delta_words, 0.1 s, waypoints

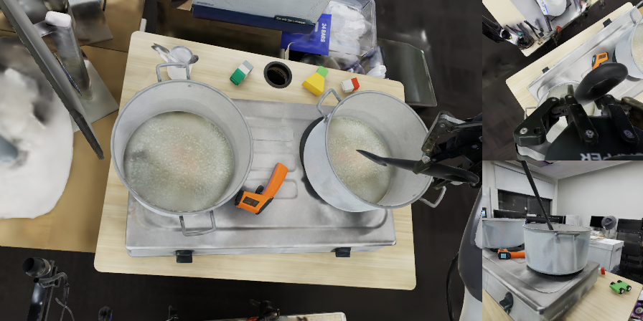R 406 457 123, -14 96 -24, -82 2 57, 34. Camera 983, 23 94 26, 97 -23 0

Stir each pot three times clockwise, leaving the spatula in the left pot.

R right 2 down 8 near 1 tipnear 2 cw 1 tipright 1 close 34
